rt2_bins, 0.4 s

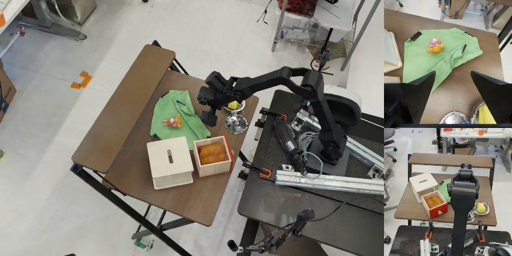R 516 -15 91, 60 2 -80, 18 -98 11, 71. Camera 214 801 1297, 21 -50 -84, -92 -39 0

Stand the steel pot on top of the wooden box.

0 65 82 119 111 109 85 43
